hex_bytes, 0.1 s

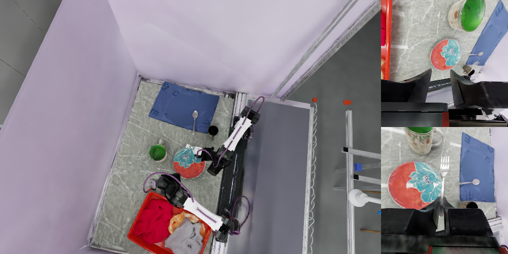R 58 1290 229, -73 56 38, 23 -31 92, 9. L -88 1239 61, -26 89 38, 0 -39 92, 50. Camera 1460, 0 96 28, 100 0 0

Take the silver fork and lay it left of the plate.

82D7667E983C819791FFF7C68468307F6795804793
